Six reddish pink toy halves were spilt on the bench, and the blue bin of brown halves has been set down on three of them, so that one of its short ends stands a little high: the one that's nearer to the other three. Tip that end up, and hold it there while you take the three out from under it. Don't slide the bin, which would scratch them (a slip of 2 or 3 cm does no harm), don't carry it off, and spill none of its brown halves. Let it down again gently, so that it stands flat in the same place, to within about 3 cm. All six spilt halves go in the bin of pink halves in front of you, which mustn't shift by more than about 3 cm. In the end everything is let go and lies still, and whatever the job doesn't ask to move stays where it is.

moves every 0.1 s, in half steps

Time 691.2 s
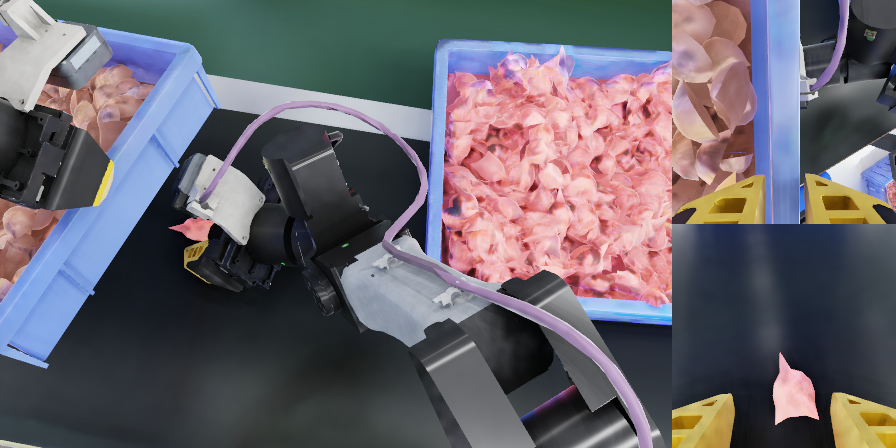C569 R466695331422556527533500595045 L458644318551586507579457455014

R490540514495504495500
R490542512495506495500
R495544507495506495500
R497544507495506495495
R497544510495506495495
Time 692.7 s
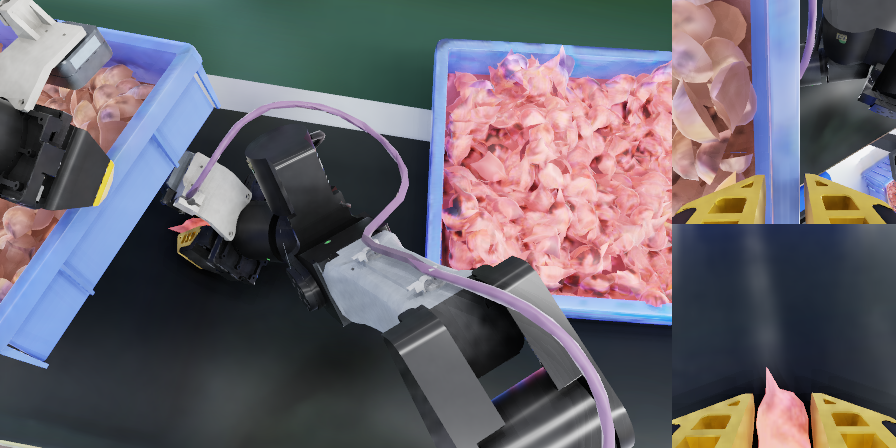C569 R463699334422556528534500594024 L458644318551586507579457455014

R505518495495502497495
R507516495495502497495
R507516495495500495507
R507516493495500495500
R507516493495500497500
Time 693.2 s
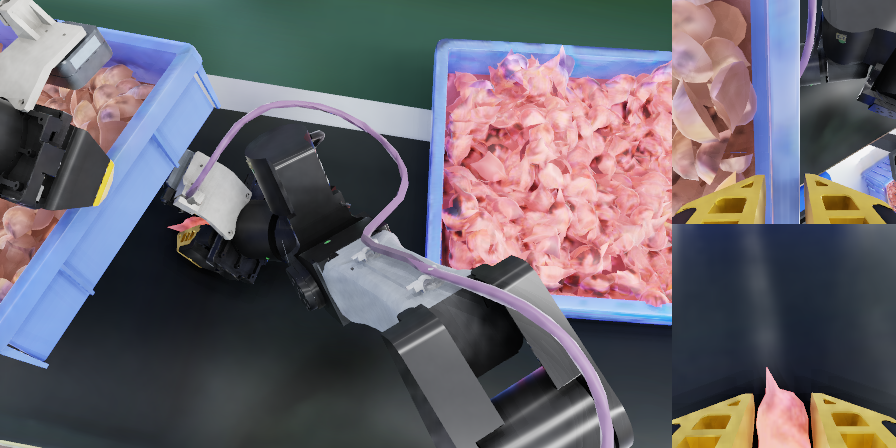C569 R463699334422556529534500594024 L458644318551586507579457455014

R507516493495500497500
R505516493
R505516493
R505514493
R505514493
R513510490
R520506487
R542494482495500497500
R561482477495500497500
R581468474495500495500
R588452481
R585436489
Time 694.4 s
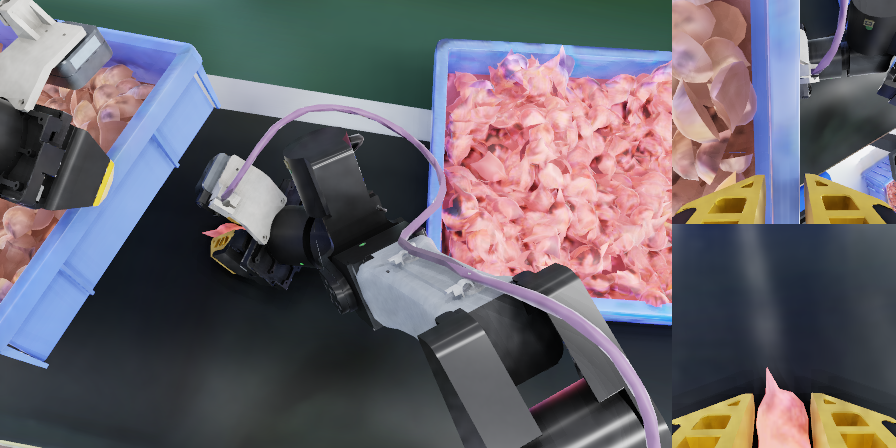C569 R474699333425560529538502593024 L458644318551586507579457455014

R580424492500496500500
R570408496502496502500
R561394499507494503500
R557384502509496505500
R553382506509496505500
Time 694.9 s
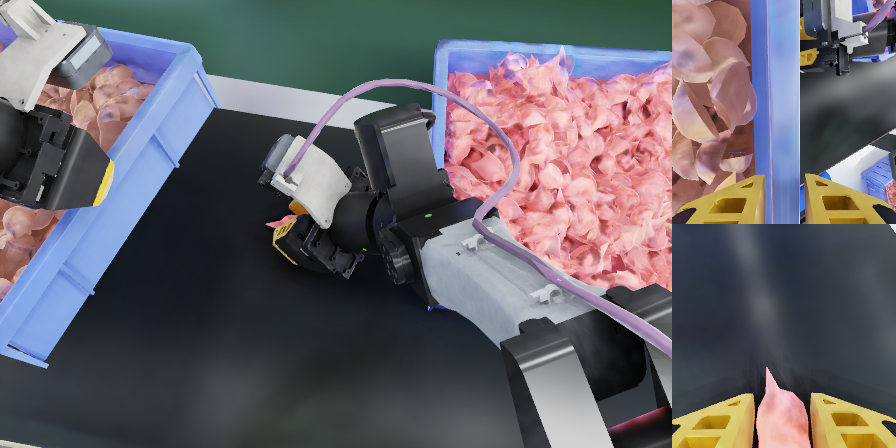C569 R490694333432567529544506590024 L458644318551586507579457455014

R554378512510498503500 L504504497
R553372518510498503500 L506508497502500502490
R555370516512500502500 L513522492505500505490
R559372516510500501500 L519534489507500509490
R563380513510502499500 L522546485508500513490
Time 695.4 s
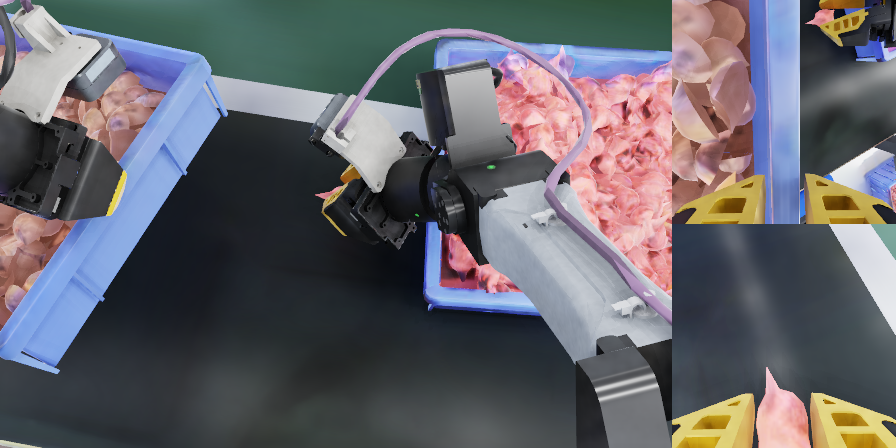C569 R503684338437572530550507587024 L460647317549587508579459455014

R565386513510504497500 L524550484511500517490
R570396510510504497500 L524556486511500519490
R574402511509506495500 L521558491513498518490
R579410515511506494500 L516558496515496520490
R581418514511506492500 L510560501517494522490
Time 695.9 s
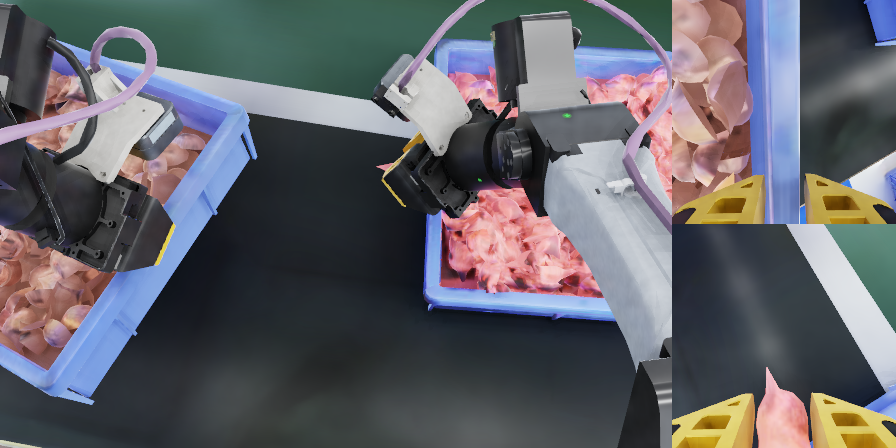C569 R518677342444577532557508582024 L466658312542590510581468451015

R581426514511504492500 L509560505517494522490
R581434514511504492500 L507558509518494524490
R579444515509504493500 L506558511520492523490
R579456515507504493500 L504560512520492523490
R577468517505502493500 L500560512522492523490
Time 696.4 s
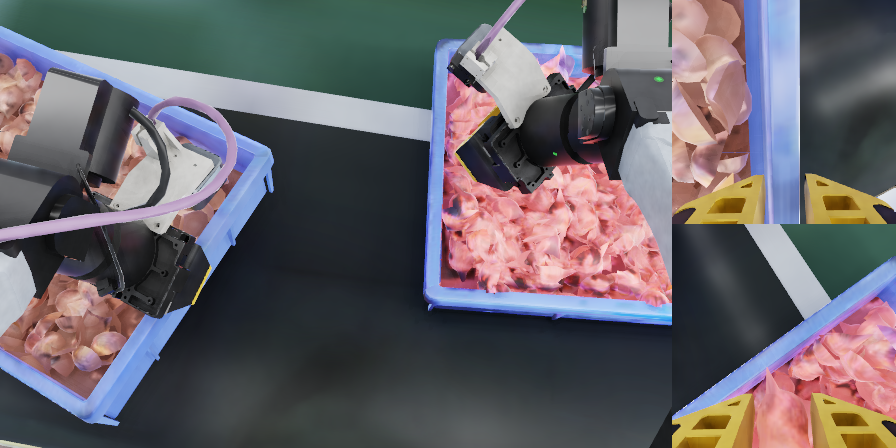C569 R535672346452580536564505576024 L471671309532594513583478449015

R577480517503502492500 L498558516524492523490
R573494514503502493500 L497554521524490523490
R568502512505502493500 L495548523523490521490
R554510510508498497500 L494540525523490519490
R542514512510496499500 L492534525521490519490
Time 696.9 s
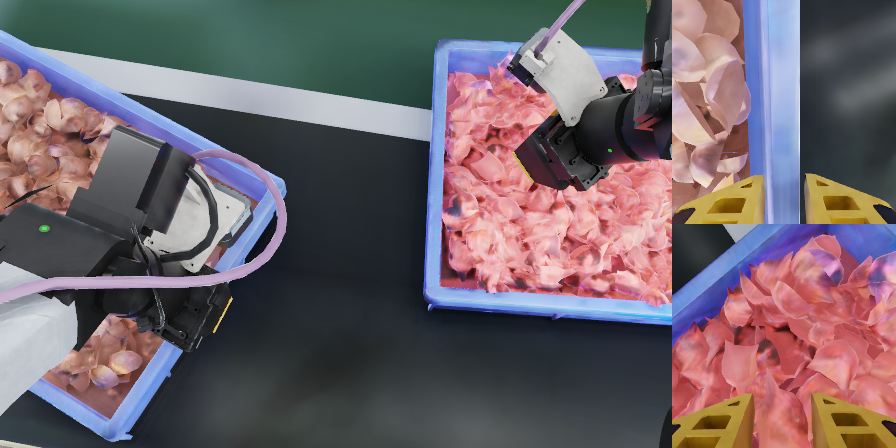C569 R549679347458584534569506572024 L473682306524596517584488447015

R524504513512494500500 L490528528521490517490
R514496512514494500500 L490524528520490515490
R510494511514494500516 L488518530520490515490
R510492511512496500516 L488518530520490513490
R511482508512496500509 L488518530518492514490
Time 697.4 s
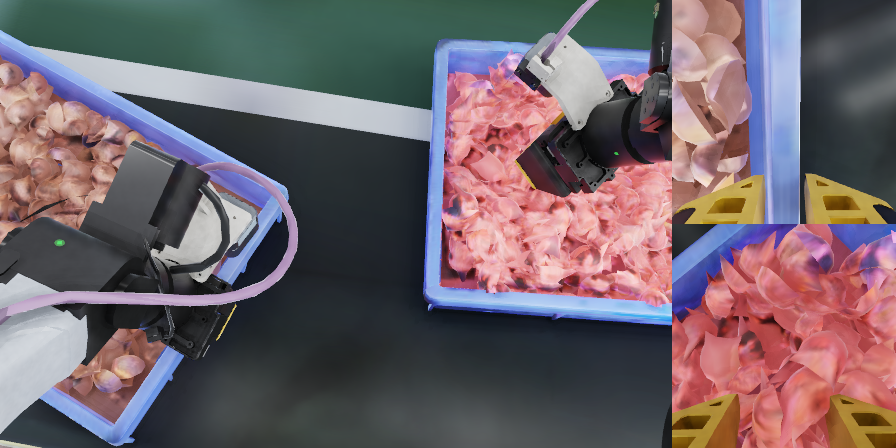C569 R551681348458584534568504573039 L473684306522596518585491447015

R510474503510496501500 L488518530518492514490
R514458500510496501500 L488518530518492514490
R516444496510496501500 L488518530518492514490
R516434496510496503500 L488518530518492514490
R514426496512496502500 L488518530518492512490
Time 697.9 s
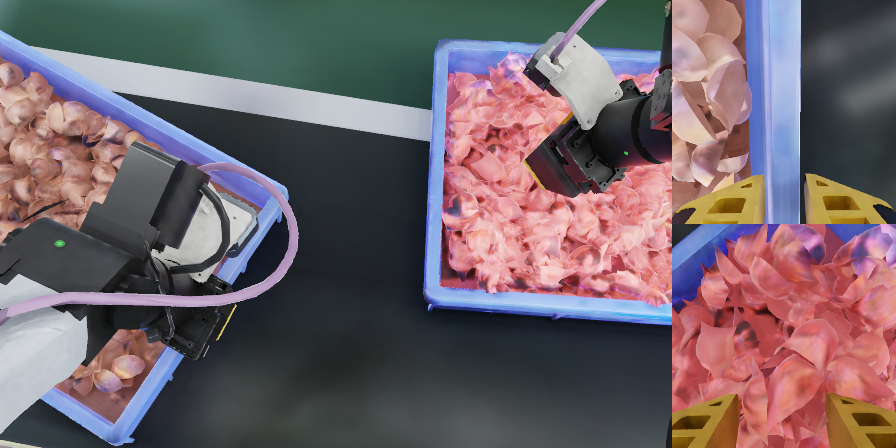C569 R553680348459584534568504573039 L473684306522596519585491447015

R510424499512496502500 L488518530518492512490
R506424497512494502500 L488518530518492514490
R504424497514494502500 L488518530518492512490
R504426497514494502500 L488518530518492512490
R503432495514496502500 L488518530518492512490
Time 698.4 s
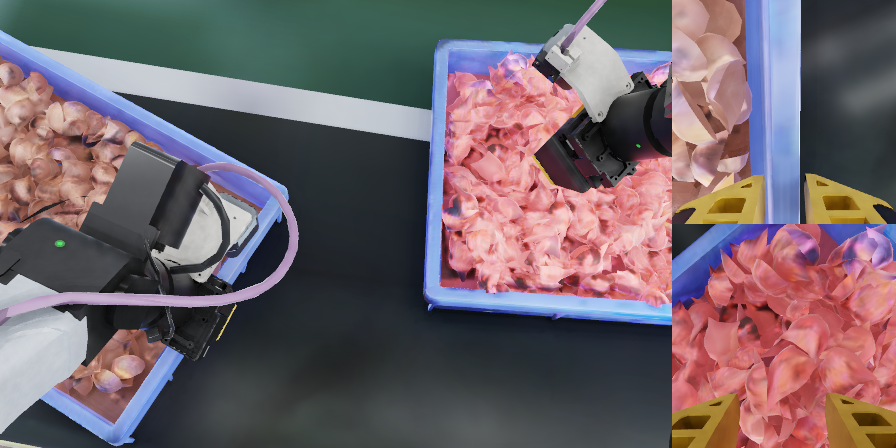C569 R554677347459585533568505573039 L473684306522596519585491447015

R504428497516496502500 L488518530518492512490
R504426499516496502500 L488518530518492512490
R504426499516496502500 L488518530518492512490
R504426501518496501500 L488518530518492512490
R502432502518494501500 L488518530518492512490
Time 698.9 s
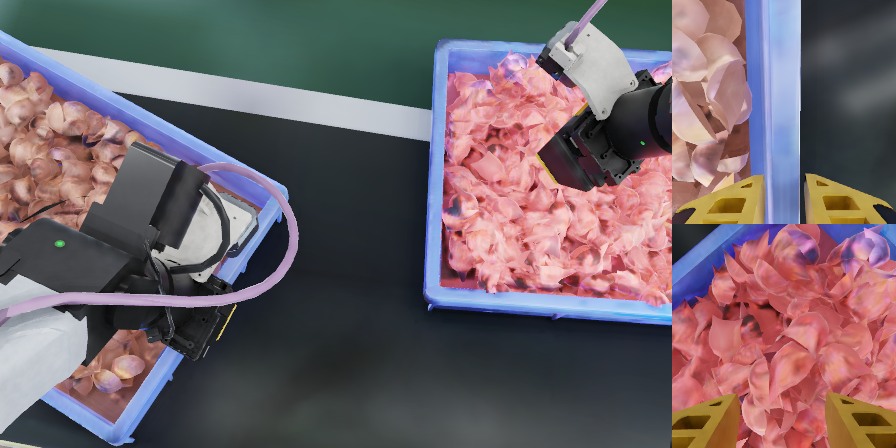C569 R554676347459585532568506573039 L473684306522596519585491447015

R502434502518494501500 L488518530518492512490
R502432502518494501500 L488518530518492512490
R503432504519496503500 L488518530518492514490
R500436502519496503500 L488518530518492512490
R496446501515496504500 L488518530518492512490
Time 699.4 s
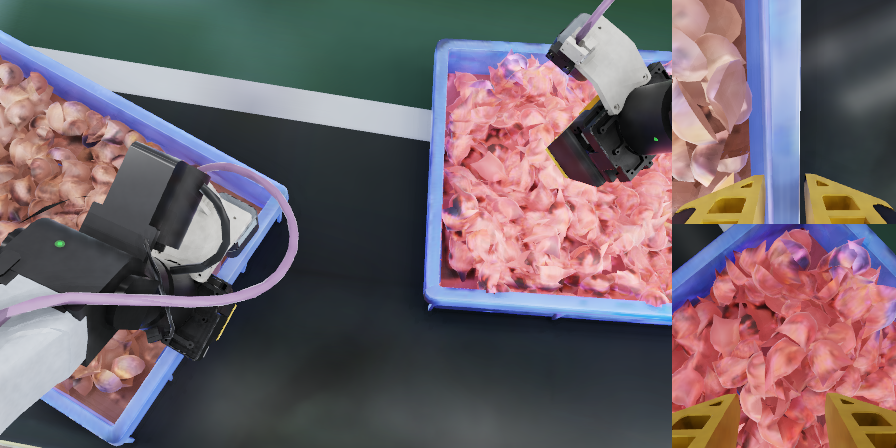C569 R556670347459584536568502573039 L473684306522596519585491447015

R490464501511496504500 L488518530518492512490
R492488501505498503500 L488518530518492512490
R494506499 L488518530518492512490
R496510499 L488518530518492512490
R498510498 L488518530518492512490
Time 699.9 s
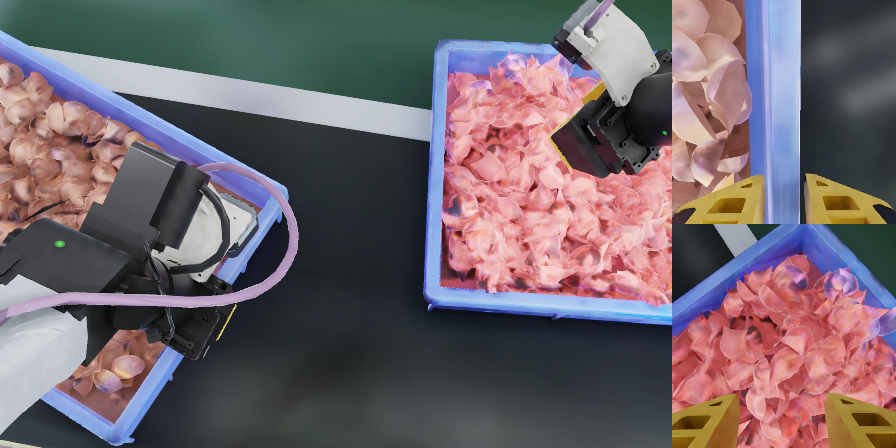C569 R555666347457582538567500574039 L473684306522596519585491447015

R498510498 L488518530518492512490
R498510498 L488518530518492512490
R500510498 L488518530518492512490
R500510498 L488518530518492512490
R500510498 L488518530518492512490
R500510498 L488518530518492512490
R502508500 L488518530518492512490
R502504500 L488518530518492512490
R500504502 L488518530518492512490
L488518530518492512490
L488518530518492512490
L488518530518492512490
L488518530518492512528
L488518530518492512528
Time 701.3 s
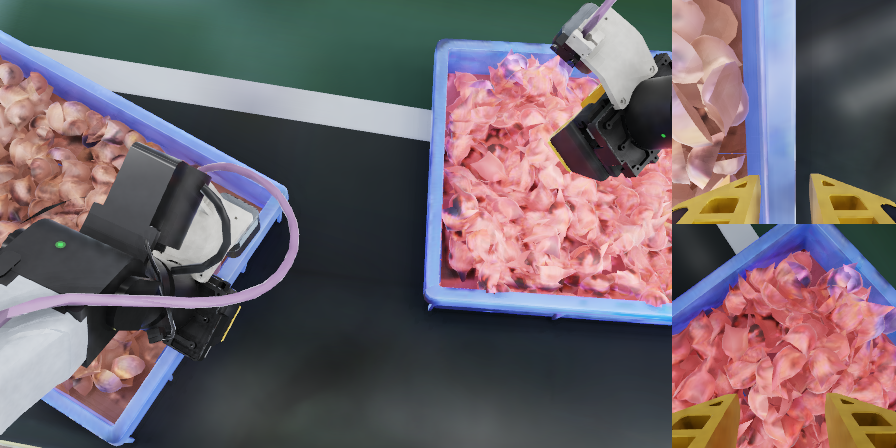C569 R555667347457582538567501574039 L475684306525595518584489446030

L486518530518492514522
L463520536518486524500
L463516534518488524500
L462512532516488524500
L460510528514488524500
